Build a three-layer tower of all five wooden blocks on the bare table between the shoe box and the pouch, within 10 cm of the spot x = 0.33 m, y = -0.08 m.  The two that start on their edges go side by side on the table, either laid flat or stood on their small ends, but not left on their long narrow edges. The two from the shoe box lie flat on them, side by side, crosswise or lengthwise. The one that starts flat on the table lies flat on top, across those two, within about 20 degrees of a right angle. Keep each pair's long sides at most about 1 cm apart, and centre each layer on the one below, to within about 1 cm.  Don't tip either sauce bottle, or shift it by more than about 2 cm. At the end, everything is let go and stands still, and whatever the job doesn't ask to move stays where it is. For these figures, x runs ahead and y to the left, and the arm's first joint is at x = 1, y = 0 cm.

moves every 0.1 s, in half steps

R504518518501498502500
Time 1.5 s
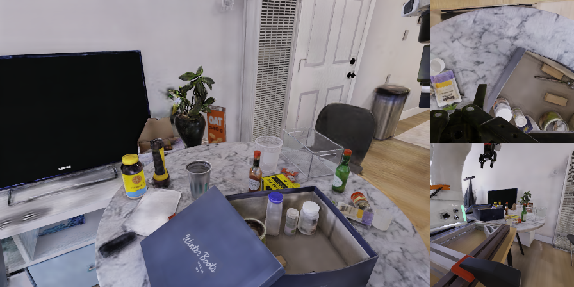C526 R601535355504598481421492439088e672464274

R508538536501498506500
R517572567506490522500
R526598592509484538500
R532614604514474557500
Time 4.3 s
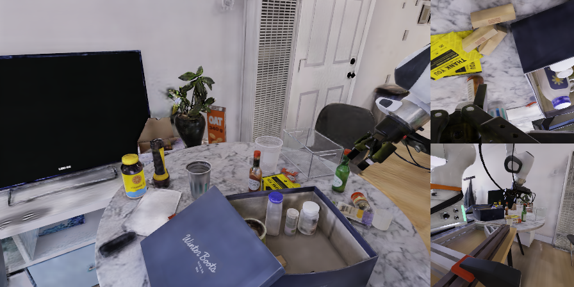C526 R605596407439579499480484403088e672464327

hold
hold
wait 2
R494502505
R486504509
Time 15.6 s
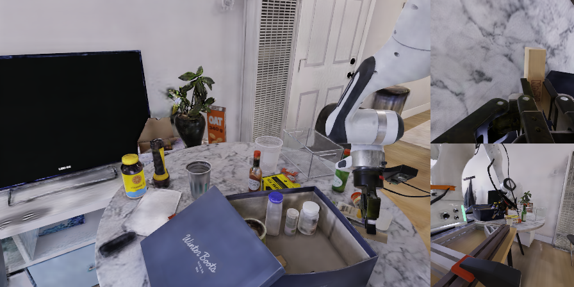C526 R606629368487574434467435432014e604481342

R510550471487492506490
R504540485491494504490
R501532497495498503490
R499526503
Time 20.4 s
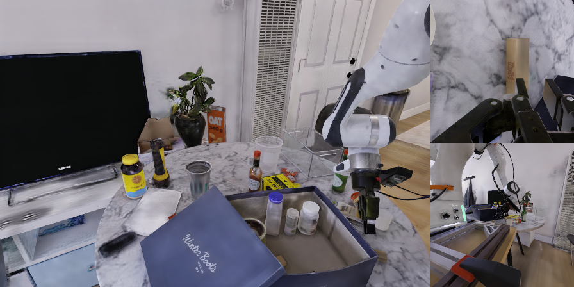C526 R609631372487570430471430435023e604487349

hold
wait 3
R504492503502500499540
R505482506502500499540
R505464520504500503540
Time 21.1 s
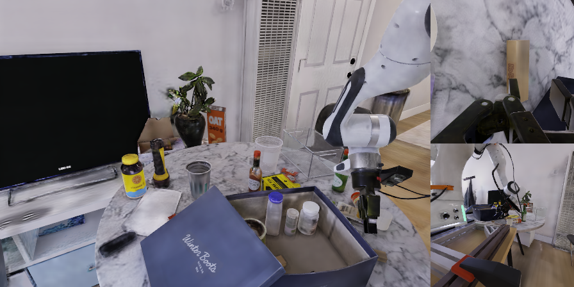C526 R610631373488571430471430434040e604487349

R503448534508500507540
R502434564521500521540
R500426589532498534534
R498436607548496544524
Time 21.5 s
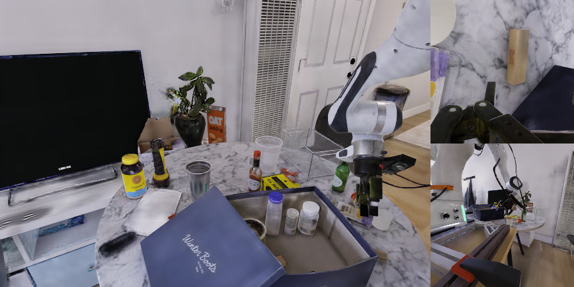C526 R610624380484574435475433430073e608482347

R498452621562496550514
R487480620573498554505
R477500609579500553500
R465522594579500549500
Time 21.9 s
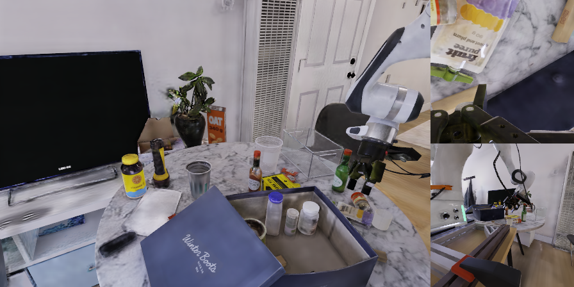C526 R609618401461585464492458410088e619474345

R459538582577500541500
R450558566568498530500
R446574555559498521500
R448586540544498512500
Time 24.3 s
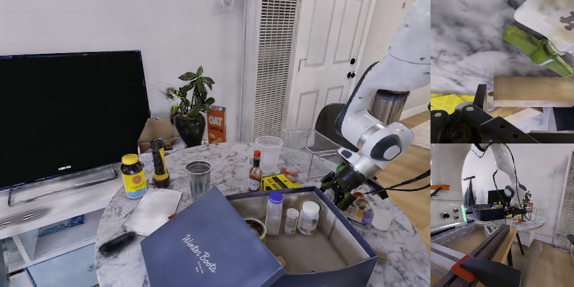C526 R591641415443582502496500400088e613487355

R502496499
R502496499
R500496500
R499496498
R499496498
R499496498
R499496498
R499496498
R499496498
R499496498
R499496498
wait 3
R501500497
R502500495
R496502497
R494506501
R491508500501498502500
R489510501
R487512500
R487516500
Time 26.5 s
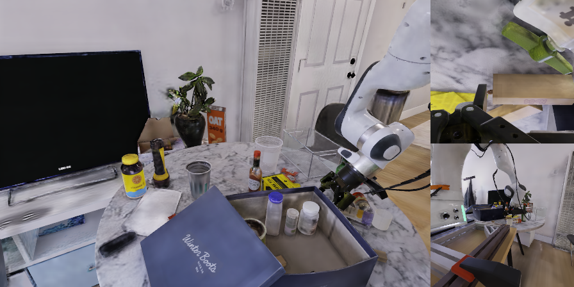C526 R590641414442582502497500400088e613487355

R487518502
R489520501
R492520502
R495520503
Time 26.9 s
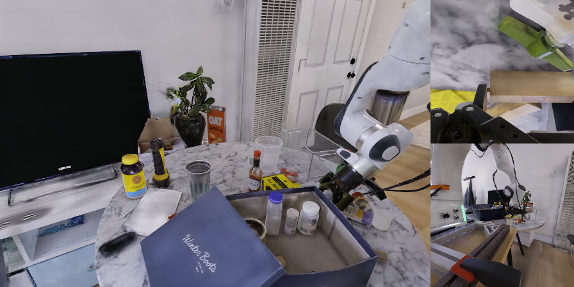C526 R589641414442581502497499400088e613487355

R497520504
R498518505
R498516505
R498512505
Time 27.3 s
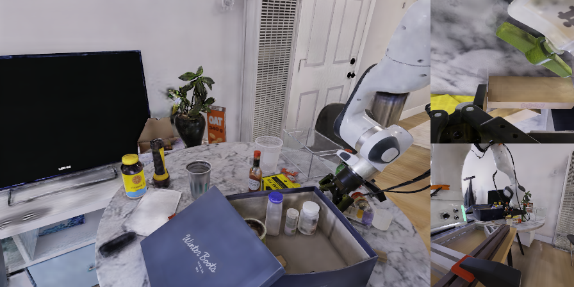C526 R589642414442581502497500400088e612488356

R496508506
R498504505
R497500504
hold
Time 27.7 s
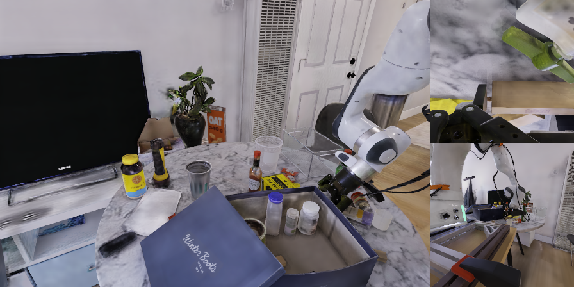C526 R589644414442582502497500400088e611489356

hold
R501496497
R501496497
R501496497
R501496497
R501496497
R501496497
R501496497
R501496497
R501496497
R501496497
R501496497
R501496497
hold
R500496500
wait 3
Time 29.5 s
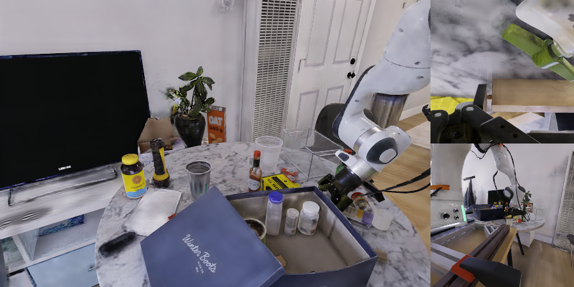C526 R588643414442582502497500400088e612489356

hold
hold
hold
R502500499500500500460
R500500500500500500460
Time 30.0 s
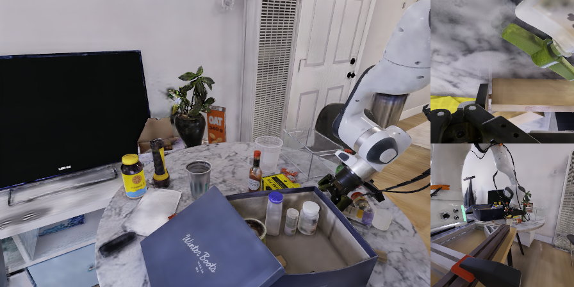C526 R588643414442581502497500400086e612489356

R500500500500500500460
R500500500500500500460
R499500498500500500460
R499500498500500500460
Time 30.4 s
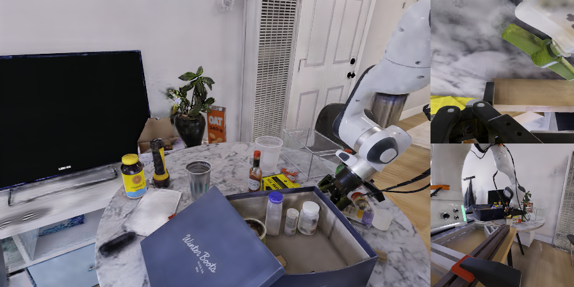C526 R589643414442581502497500400075e612488356

R508492498
R516482497
R531464494497500499490
R543448493
R562422486487506500490
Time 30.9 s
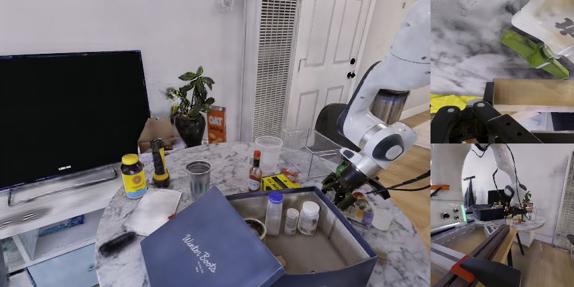C526 R593640414443582502497499400075e614485355

R574402478480512501490
R576396468466522499490
R570396462459530498490
R556412451446538495490
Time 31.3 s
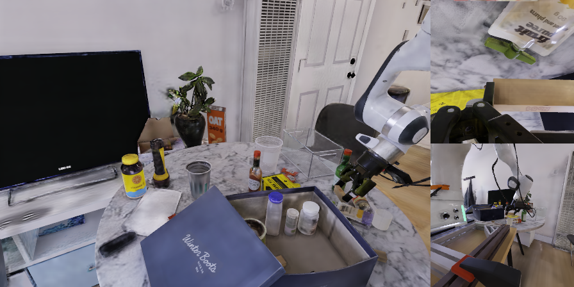C526 R605626411444583494485483402075e622476349

R544428443438544490490
R530450437430548485490
R522466436428552479490
R515480435424554472490
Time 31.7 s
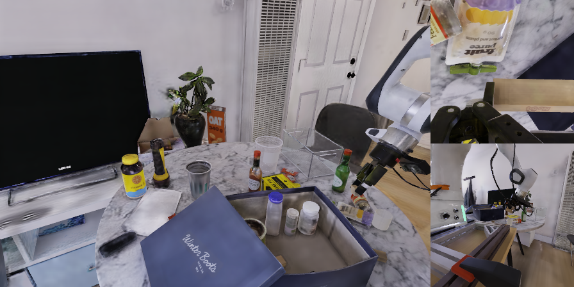C526 R611619402445581479461454420075e627471345

R510490433423554468490
R505496433422554462490
R505500436422556458490
R506504439425556450490
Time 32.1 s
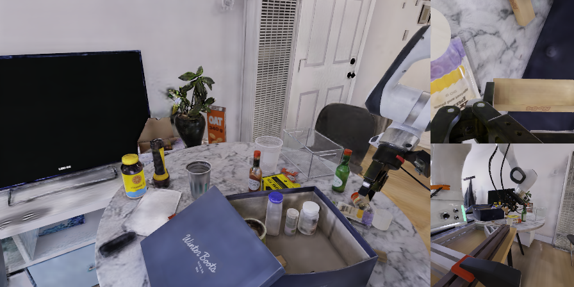C526 R611617391449577463435437458075e626471344

R505510442428554442490
R505520446429552436490
R503528447431550431490
R503550452436550427490
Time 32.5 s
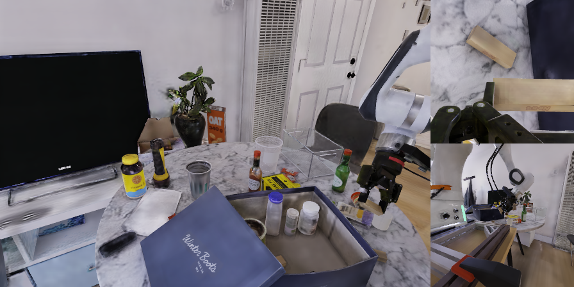C526 R610618380457574448413450502075e622473344

R505568455439548425490
R507582463451540430490
R506590471460532435490
R502586481470524448490
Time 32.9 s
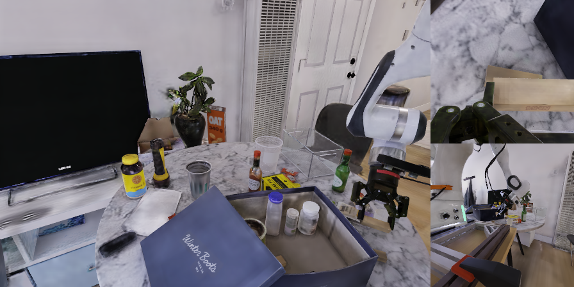C526 R610626372467572438406483530075e613479347

R497578490478518459490
R496566500486512471490
R497556508492508479490
R495544513495506485490
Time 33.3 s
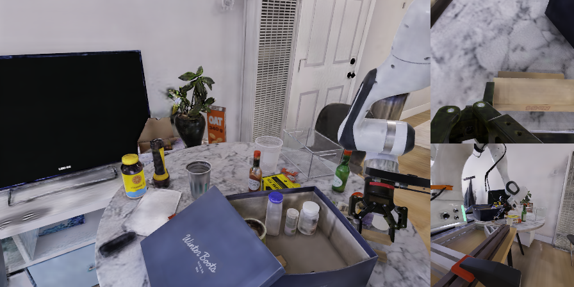C526 R610634369472570435407496536075e608485350

R496538515498504487490
R494534516500502491490
R494530514501502493490
R494530514501502493490
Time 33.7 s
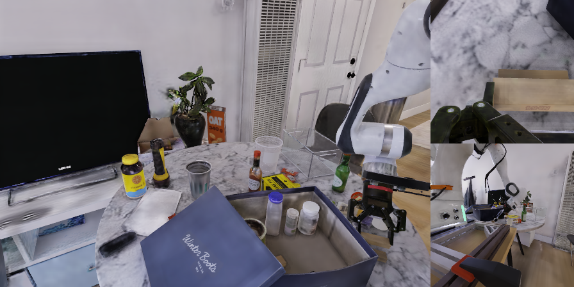C526 R610636368472570434407499537075e606488351

R496530515501500493490
R496532515501500493490
R496532515501500493490
R496534515501500493490
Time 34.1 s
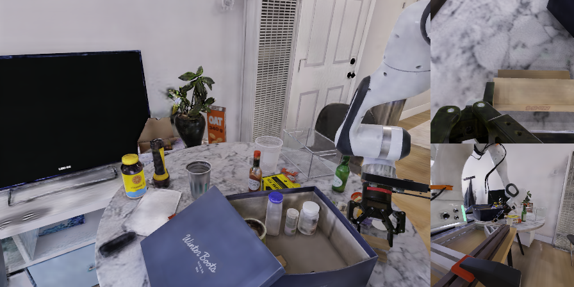C526 R610638368473570434407499538075e605489352

R496534515502500495490
R497534517504500494490
R499534516504500494490
R499534516504500494490
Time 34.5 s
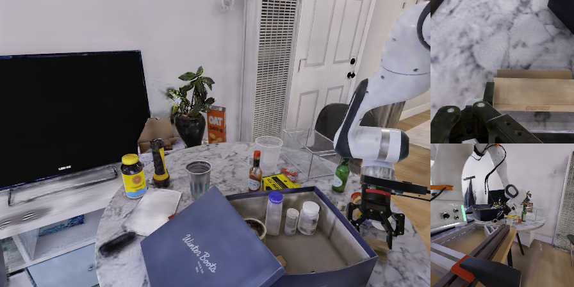C526 R609639367473570434407500538075e604490352

R501534515504500494490
R501532515504500494490
R502530517505500496490
R502530517505500496490
R502530517505500496490
R502530517505500496490
R502530517505500496490
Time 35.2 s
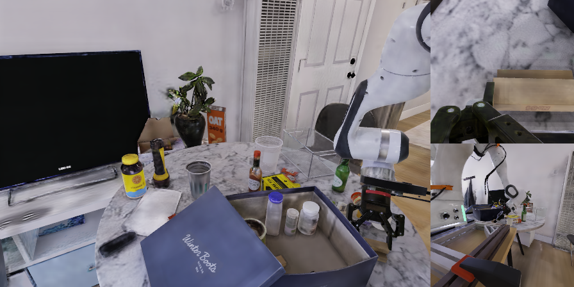C526 R609640367472569434408500538075e604490352

R502530517504500494490
R502530517504498494490
R502528517504498494490
R502528517504498494490
R502514508506498495490
R502498499508498494490
R503494501508498494490
R504490505508498494490
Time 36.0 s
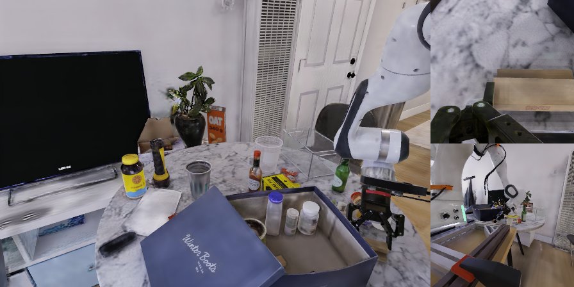C526 R609640367473570434407500538075e605490352

R500492513506498495490
R498492523505498496490
R500494527505498496490
R503496530504498494490
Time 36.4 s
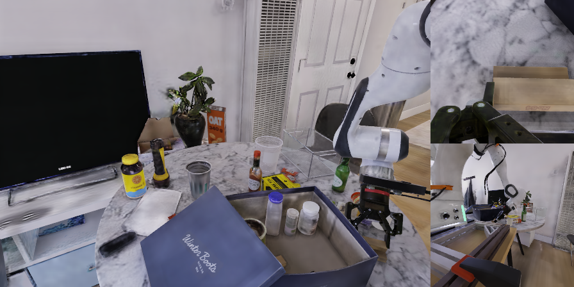C526 R608639369473571435407499538075e605489352

R505500524504500494490
R506504517502500495490
R508508512
R508512512
R507516510
R505520511
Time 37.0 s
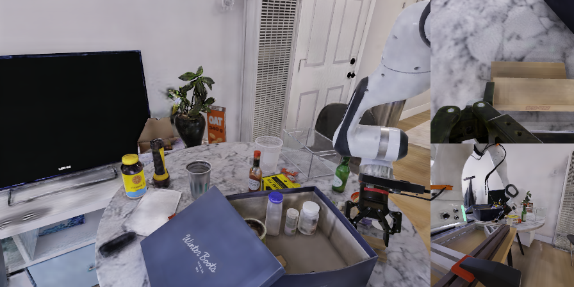C526 R609639370473572436407499538075e605490352

R504522509
R503524507
R502524508
R502526508
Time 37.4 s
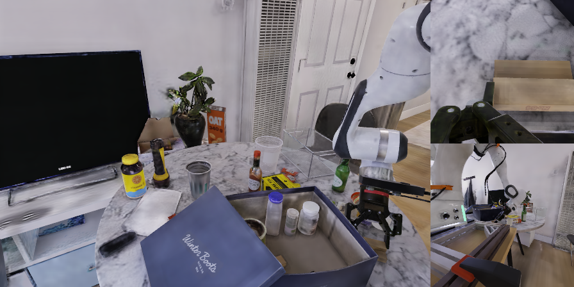C526 R609641369474572435407500538075e604490353

R500522509
R501518511
R501514511
R500512513
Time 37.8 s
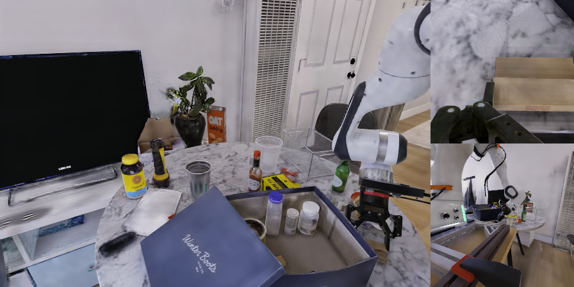C526 R609642368474572435407500538075e604491353

R500512513
R499512512
R501508506
R502506504
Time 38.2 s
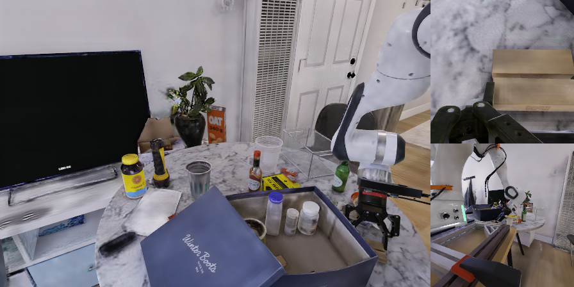C526 R609643370474573436407500537075e604492354

hold
hold
hold
R500500500499500498514
R500500500499500498513
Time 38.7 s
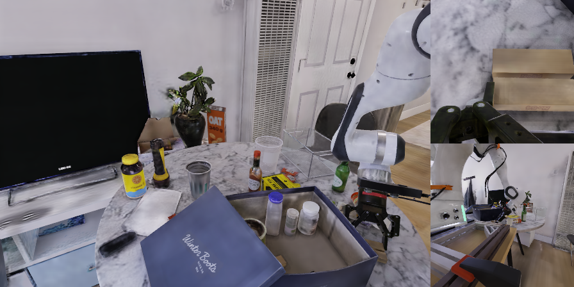C526 R609643370474573436407500537078e604492354

R500500500499500498513
R500500500499500498507
R503486501
R504472505
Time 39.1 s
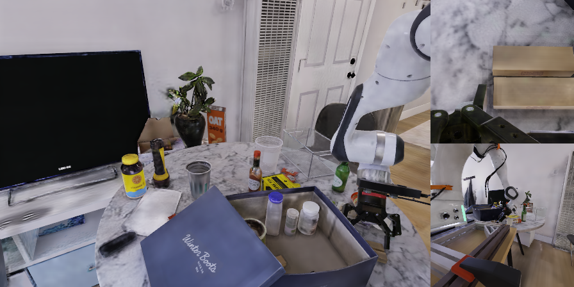C526 R609644370475573436407501537088e604492354

R505448511
R508424516502502499500
R496380515503508496500
R485346510505514496500
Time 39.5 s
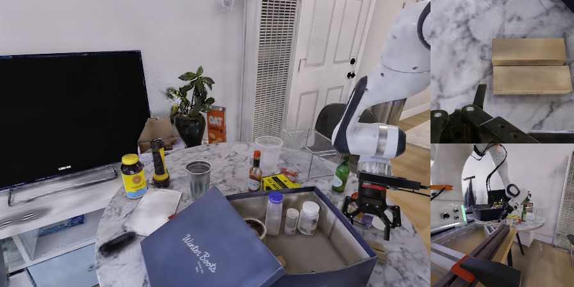C526 R611638376476575439408502539088e606488351

R455320484507524492500
R428310461509532491500
R397326439512538488500
R379348428515540486500
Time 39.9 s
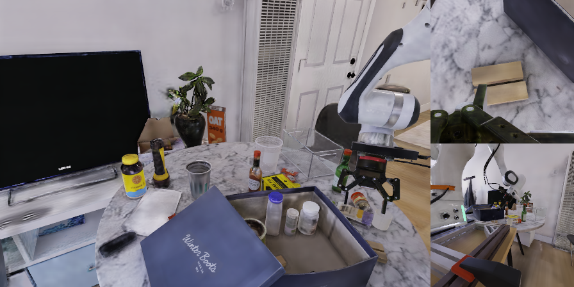C526 R601615378474581448416507554088e617470336

R359384419517542485500
R350410415518542482500
R343440414520546482500
R342462416521548479500
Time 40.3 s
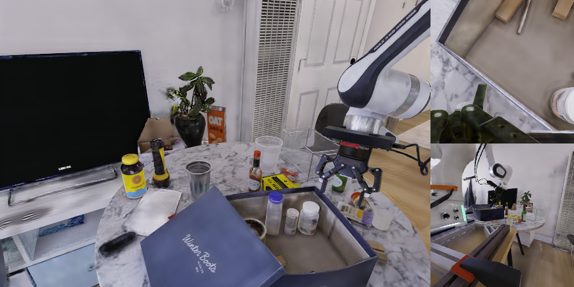C526 R580604373472588462429508570088e632459321

R348486420520548482500
R355504425520548482500
R377534437517544485500
R395560448514540487500
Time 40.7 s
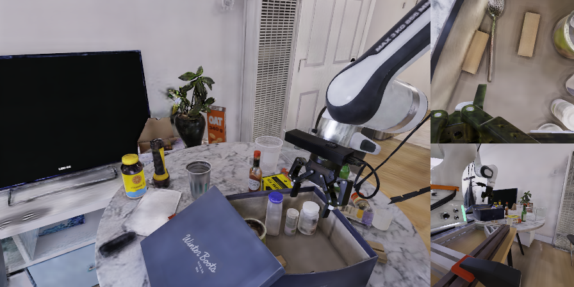C526 R553602362473594482452503587088e628459315

R423604464510532489500
R437638479508526489500
R456648492506518490500
R471648499506508490500
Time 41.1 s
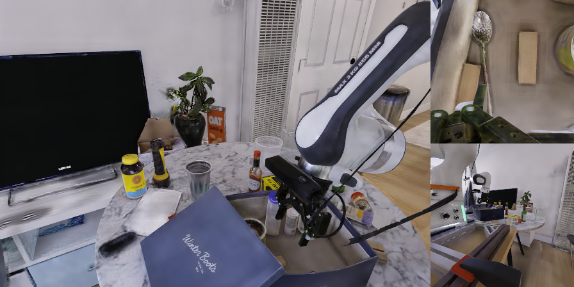C526 R543618357474596489466501594088e610466314

R483624506505502493500
R487598511
R490568511
R492546511
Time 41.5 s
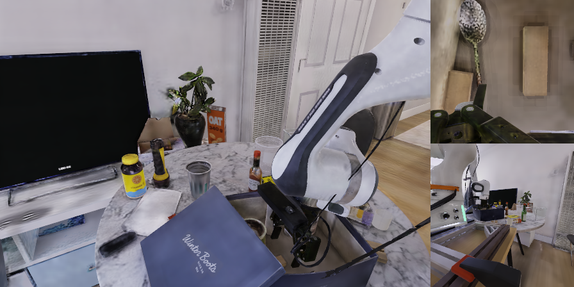C526 R542632357477597491468501595088e596475316

R493530508
R495522504
R496512502
R498506501
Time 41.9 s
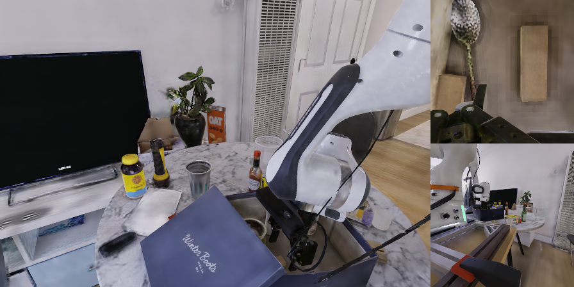C526 R541637357477597491468501595088e593478318

hold
hold
hold
hold
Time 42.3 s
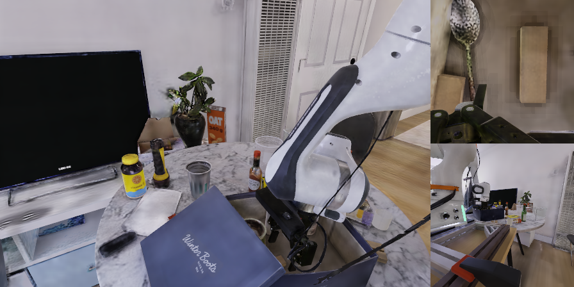C526 R541637358476597491467500594088e593479318

hold
hold
hold
hold
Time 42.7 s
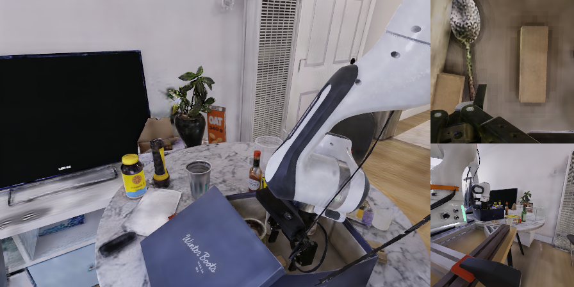C526 R541637358476597491466500594088e593479318

R498502501503502501460
R495506503506502504460
R495508503511504504461
R495512504511502504471
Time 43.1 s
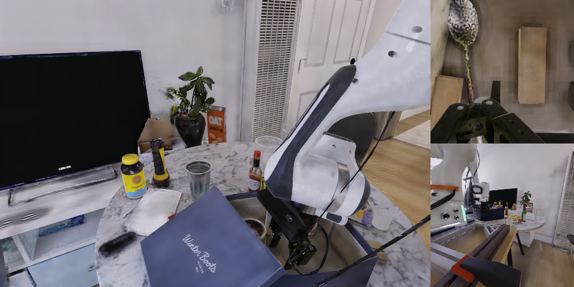C526 R541637358474597494467497594065e593479318

R495516504510502502481
R495516504508502503491
R496516506
R496516506
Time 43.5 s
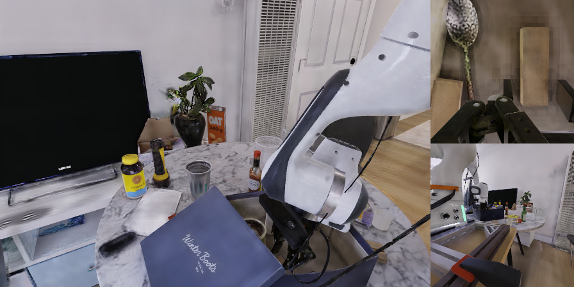C526 R541639357473596499468492595045e591480318

R496516506
R496516506
R496512506
R495508504
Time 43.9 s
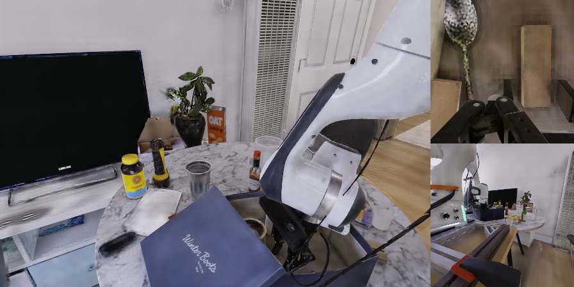C526 R541640357473596499468492595045e590482319

R495506504
R495504504
R495502504
R498502505
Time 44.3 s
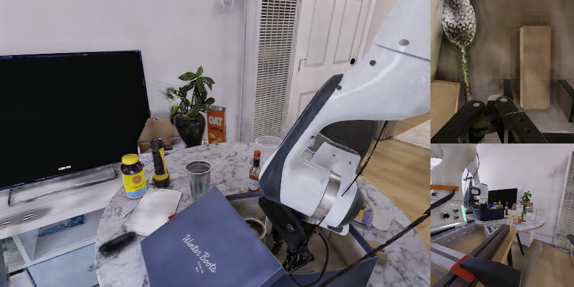C526 R541641358473596499468492594045e589482319

hold
hold
hold
hold
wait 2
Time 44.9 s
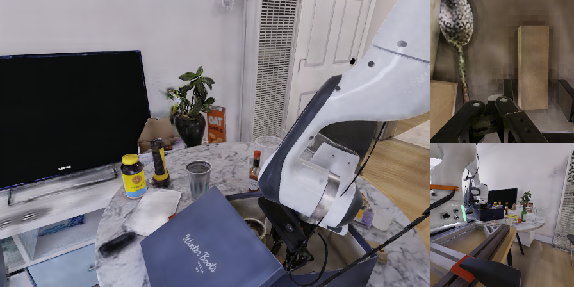C526 R541641358473596499468492595045e589482319

R500498500500500500460
R500498500500500500460
R500498500500500500460
R499498498500500500467
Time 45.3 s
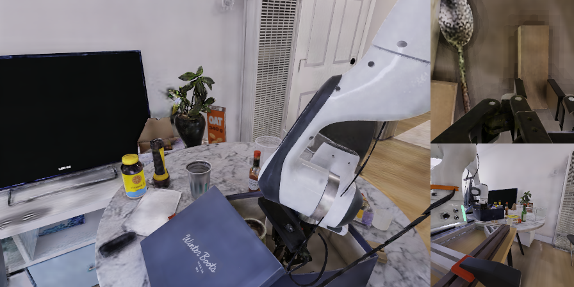C526 R541641358473596499468492595025e589482319

R499498498500500500475
R499498498500500500475
R499498498500500500475
R499496498
R504484498
R507472497
R513446496
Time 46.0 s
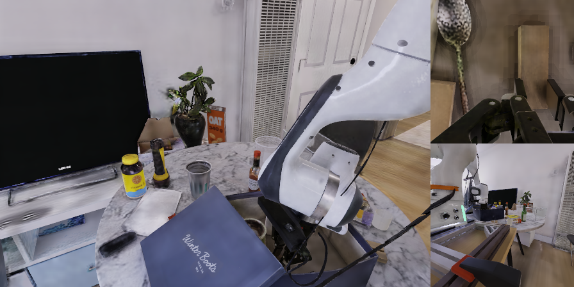C526 R541641359473596500468491594025e589482319

R522422494497498499490
R541386493494494501490
R559356494490492503490
R588344498481484507490
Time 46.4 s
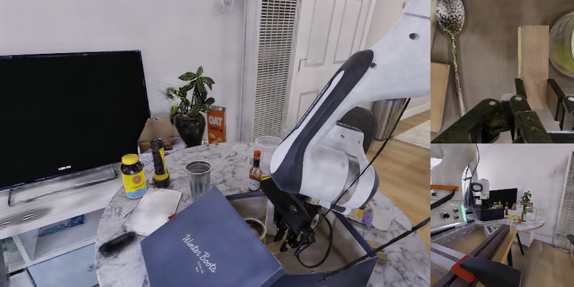C526 R543628363474597501464489593025e600473318

R610342494471478509490
R643364498463466511490
R664386503460460515490
R680416509468454517490
